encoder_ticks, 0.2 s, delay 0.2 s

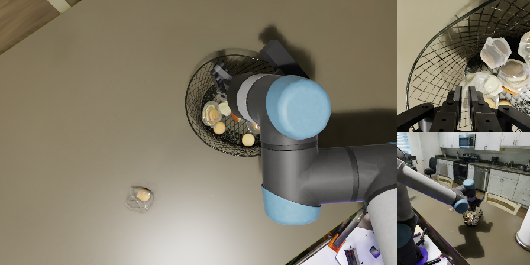R joints -211 -87 122 -141 -76 50, 537 -90 94, 37 7 -93, -91 -18 -37, 7. Camera 412 60 1004, 10 -7 -99, -57 -82 0
-348,1058,3434,440,1189,2619,7

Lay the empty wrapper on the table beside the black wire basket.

-460,963,3301,699,1218,2507,3
